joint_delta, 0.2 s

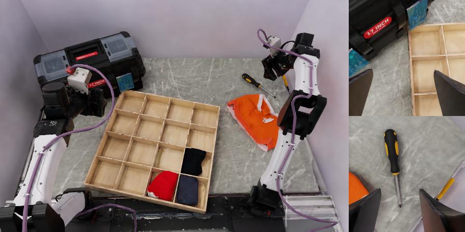R joints -19 134 128 -54 -29 -55, 543 -437 135, 59 31 -75, 63 -75 18, 56. L joints 4 59 49 -16 19 9, 337 277 225, 87 -26 -42, -29 -96 0, 89. Camera -180 16 949, 52 -3 -85, -2 -100 2

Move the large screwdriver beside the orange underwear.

R525597593454523473499
